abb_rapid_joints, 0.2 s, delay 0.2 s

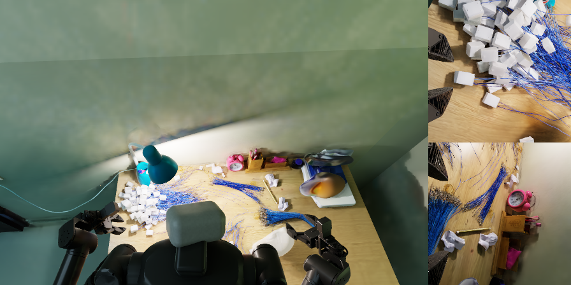R joints 32 -9 -59 -139 -2 44 78, 271 -437 221, 74 34 -58, 40 -92 -2, 92. L joints 43 40 34 -133 -11 35 -76, 253 371 109, 21 -40 -89, -88 -47 0, 35. Camera -106 -42 1388, 56 -1 -83, 1 -100 3
T_ROB_R: MoveAbsJ [31.6,-8.6,-58.8,-138.5,-2.4,43.6,78.3], vmax, fine, tool0;
T_ROB_R: g_MoveTo 92.4;
T_ROB_L: MoveAbsJ [43.3,39.9,33.8,-132.6,-10.8,34.5,-76.5], vmax, fine, tool0;
T_ROB_L: g_MoveTo 34.5;

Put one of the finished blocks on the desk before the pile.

T_ROB_L: MoveAbsJ [43.1,42.7,30.3,-132.5,-12.6,34.3,-75.7], vmax, fine, tool0;
T_ROB_L: g_MoveTo 33.2;
